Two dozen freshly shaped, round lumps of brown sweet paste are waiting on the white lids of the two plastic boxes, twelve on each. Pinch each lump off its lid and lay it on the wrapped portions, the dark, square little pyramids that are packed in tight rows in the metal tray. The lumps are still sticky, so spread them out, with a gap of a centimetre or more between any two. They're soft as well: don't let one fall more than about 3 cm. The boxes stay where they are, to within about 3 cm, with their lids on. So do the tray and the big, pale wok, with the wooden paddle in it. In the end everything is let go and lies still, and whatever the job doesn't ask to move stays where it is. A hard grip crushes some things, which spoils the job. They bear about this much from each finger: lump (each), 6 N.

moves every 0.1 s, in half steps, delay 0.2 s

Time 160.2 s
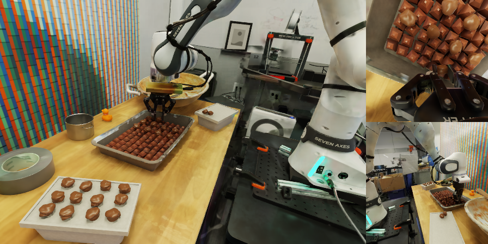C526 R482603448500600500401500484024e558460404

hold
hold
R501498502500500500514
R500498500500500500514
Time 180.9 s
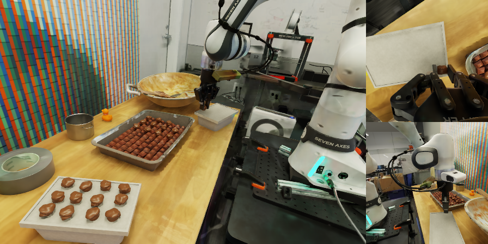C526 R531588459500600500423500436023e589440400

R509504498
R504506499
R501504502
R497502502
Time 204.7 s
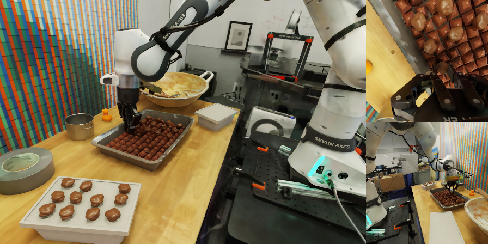C526 R457603417500600501567501426024e552467406

R500500500497500500509
hold
hold
R498500497
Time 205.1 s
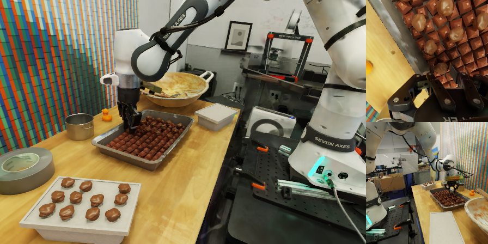C526 R457603417500600501567501426035e552467406

R498500494
R498502494
R499502496
hold
R505484496
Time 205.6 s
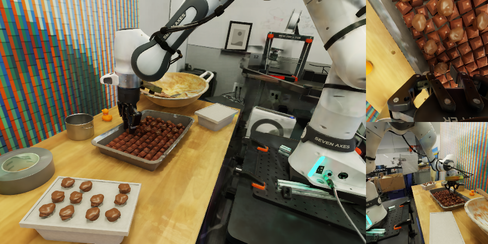C526 R457602417500600500567500426035e552467406

R510466497
R513426480
R518390467
R523388420
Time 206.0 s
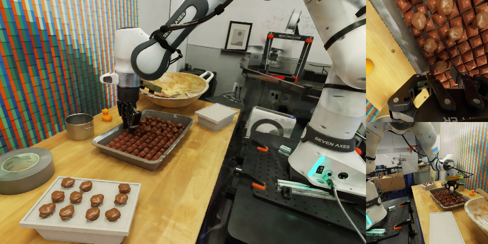C526 R457601417499600499567500426035e553466406

R529400381
R538438347
R546468331505504496500
R550488326505504496500
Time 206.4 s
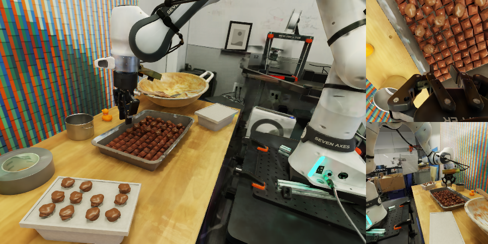C526 R457587405498600498568499427035e558459402

R548496330506506498500
R542496336506506501500
R536494338505506504500
R533492340505504504500
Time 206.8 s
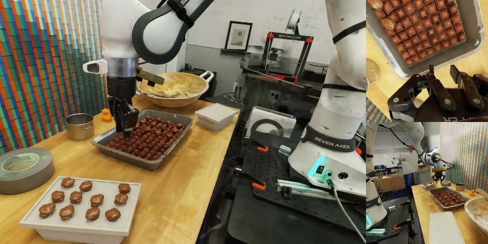C526 R463585377502600498568497427035e560454392

R530492340505504504500
R528492344506504505500
R525494346506504505500
R522496362506504505500
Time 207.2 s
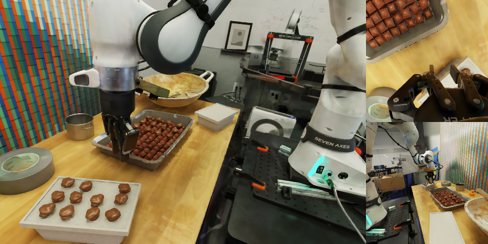C526 R468585350503600497568496427035e560453383

R515496374506504505500
R506498401505504506500
R497500420504504505500
R489502446505504504500
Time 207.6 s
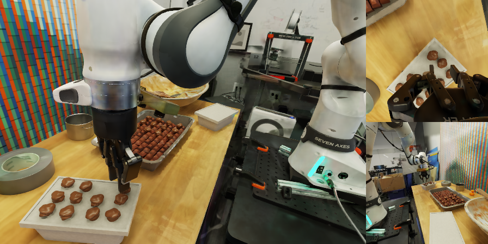C526 R474584327502600498568497427035e560453375

R485504464505504504500
R483506480504504502500
R481508492504504502500
R482506499504504502500
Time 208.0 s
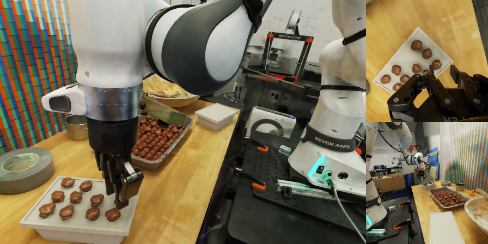C526 R476583318501600498568498427035e560453372

R482506499504504502500
R484506499506504501500
R484506499506502501500
R487506500
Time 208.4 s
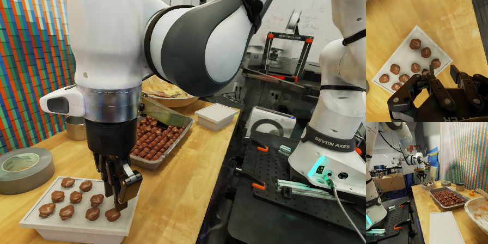C526 R476583317501600498568498426035e560454372

R492504499
R494502499
hold
hold
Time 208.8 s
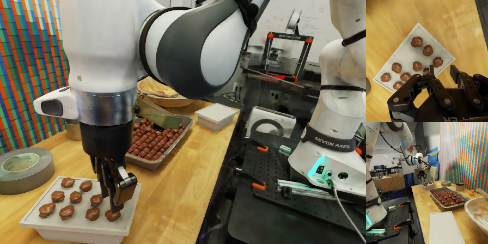C526 R474584317500600500567499426035e558455371

hold
hold
hold
hold
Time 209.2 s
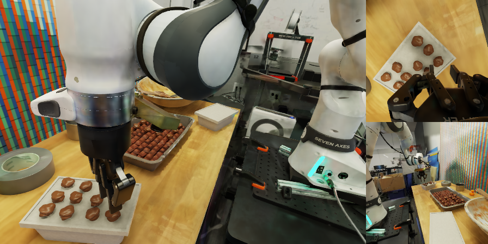C526 R473584317501600500567500426035e558455371

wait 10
R498510501
R493522500
R493536500
R493550498
R492554493
R490552490
R488542487495502504500
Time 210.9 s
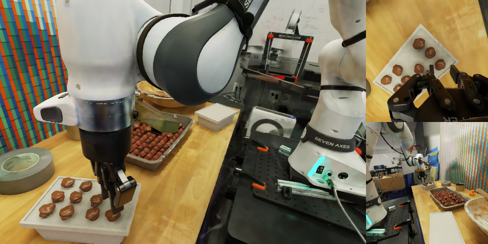C526 R474587318501600502568501426035e557456371

R485532486495504504500
R489522488495504504500
R493516490495502504500
R493514490496502505488
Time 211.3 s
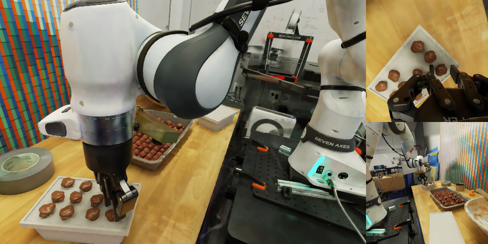C526 R475592319502600502568500426035e555458370

R493514490496502505488
R493514490495502504490
R493512490495502504500
R493512490495502504500
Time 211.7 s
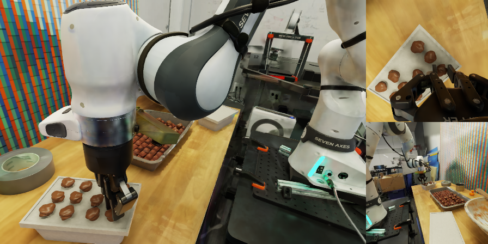C526 R474592319502600502567501426023e555459370

R496512491
R497510492
R498508494
R499504496
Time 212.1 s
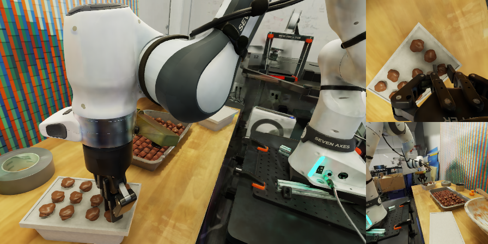C526 R474593318500600501567500426022e554459370

hold
hold
R506492501
R511484504
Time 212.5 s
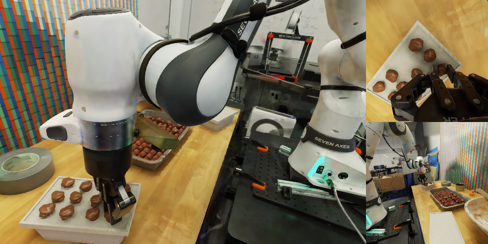C526 R474594317500600500567500426022e554459370

R511472504
R511460504
R505456504
R502456503
R505462506
R509470508
R510476510
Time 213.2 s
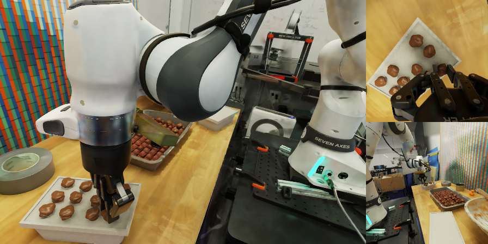C526 R473591316498600500567501426022e555458370

R512478509
R512478509
R512478509
R509480508
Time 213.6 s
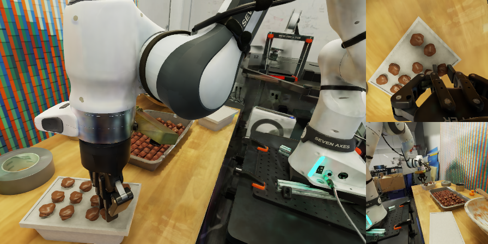C526 R472590316498600500567501426022e555458370

R506484505
R505492504
hold
R503504500
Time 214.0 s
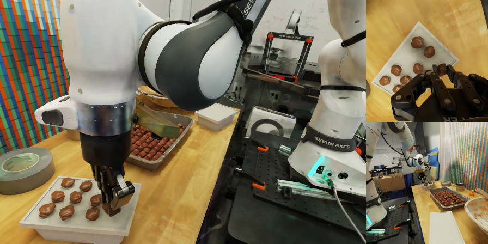C526 R473587317500600500566501425022e557457371

R503506500
R501506502
R500504500
hold
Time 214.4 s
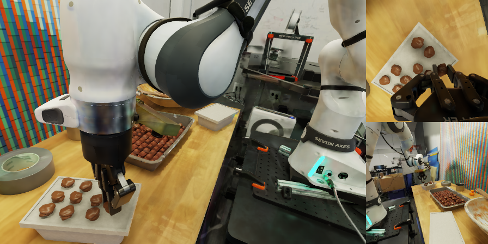C526 R474587317500600500567500426022e557456371

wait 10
R498492514
R500482530
R496482578
R494482622
R495484661
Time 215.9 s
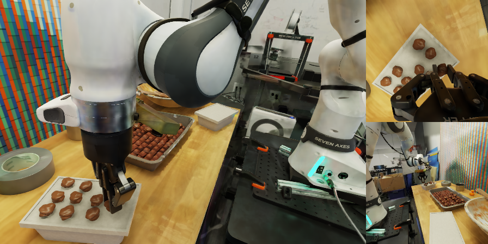C526 R473587320501600500567500426022e557456372

R498486684
R502488690
R505488691
R506488685
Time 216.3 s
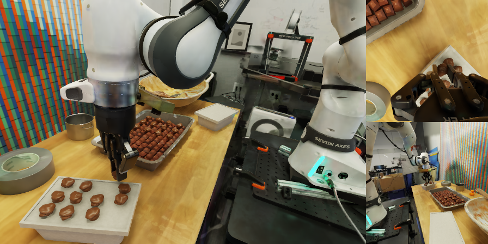C526 R471587342501600500566499425022e560453380

R505488684
R502488680
R501488679
R500496677
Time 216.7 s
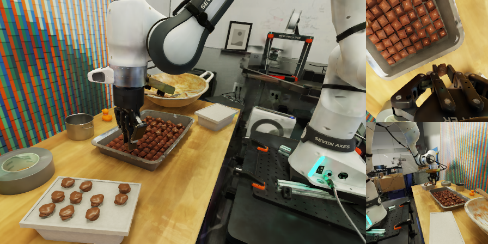C526 R470586372501600500566499425022e563451389

R497504677
R490532650
R479560623
R474584572
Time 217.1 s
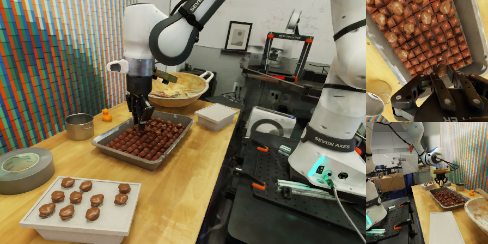C526 R471587401501600500566500425022e565452397

R474596535
R480582510
R487560502
R487532502
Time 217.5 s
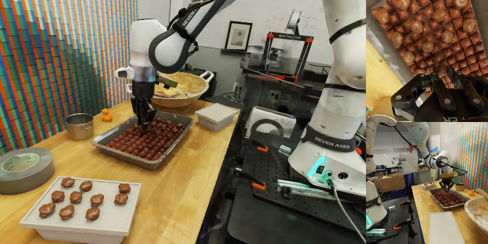C526 R471597413500600499566499425022e561456403

R486512505506498501500
R485502506506498501500
R484500509506498501500
R486502508506498501500
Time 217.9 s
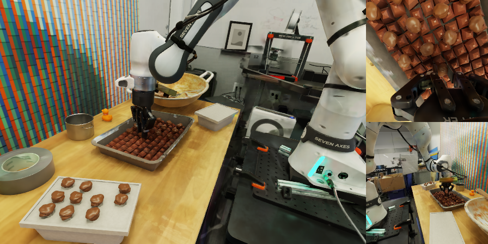C526 R471602412501600497566498425022e558460405

R489502508506498501500
R490504507
R492504503
R496504501
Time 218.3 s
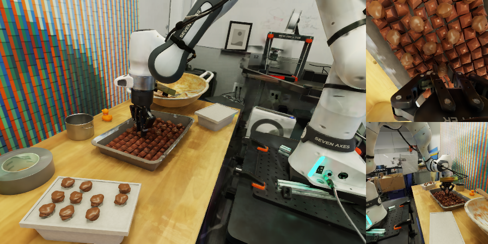C526 R470602413500600499567499426022e558460405

hold
hold
hold
hold
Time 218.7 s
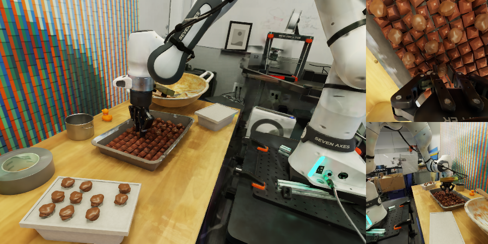C526 R469603413500600500567500426022e557461404

hold
R502498499500500500514
R502498499500500500514
R502498499500500500512
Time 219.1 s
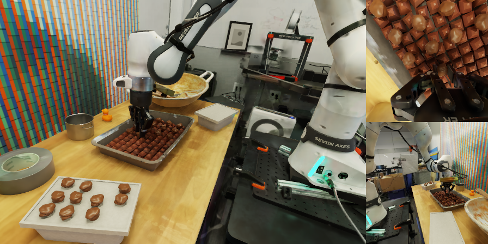C526 R469603413500600500567500426023e557461405

hold
hold
hold
hold
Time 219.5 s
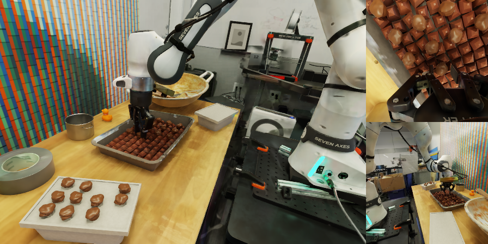C526 R469603413500600500567500426037e558460404

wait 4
R506478498
R510458497
R505418476
R501382454
R485388404
R470406363
R462444332
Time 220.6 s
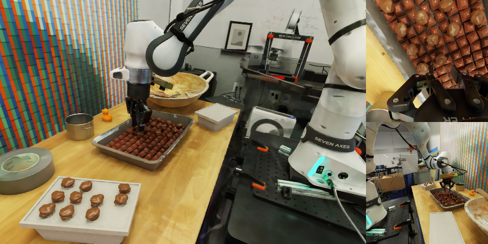C526 R466593410498600501567502426037e560457402

R454476317496502495500
R448496317495502494500
R443506323495502494500
R438510329495502494500
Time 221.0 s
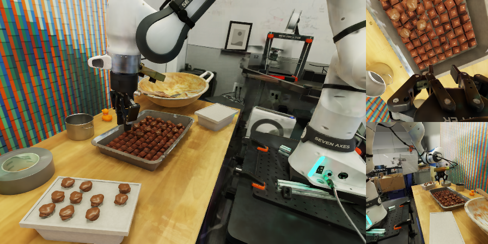C526 R459583386497600502567503426037e561454393

R433514333498502494500
R434514347498502494500
R435514359
R443514387
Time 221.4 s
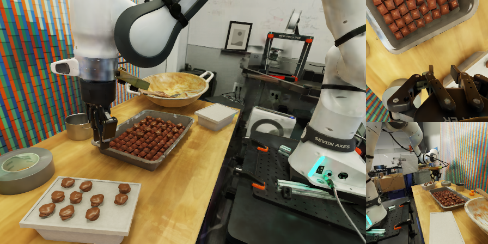C526 R452582358498600500567502426037e554459384

R450514410
R461514442
R470512463
R478512484
